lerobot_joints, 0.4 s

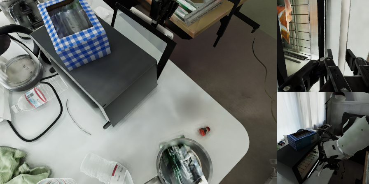R joints 52 -11 -10 -155 -68 158 7, 351 310 165, 51 6 -86, -85 -11 -51, 30. Camera 685 651 610, -26 -36 -89, -79 62 -2
{"j1.pos": 51.8, "j2.pos": -10.9, "j3.pos": -9.5, "j4.pos": -155.1, "j5.pos": -68.2, "j6.pos": 157.9, "j7.pos": 7.2, "grip.pos": 34}

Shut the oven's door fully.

{"j1.pos": 55.1, "j2.pos": -5.7, "j3.pos": -16.7, "j4.pos": -144.0, "j5.pos": -35.2, "j6.pos": 155.1, "j7.pos": -28.6, "grip.pos": 34}
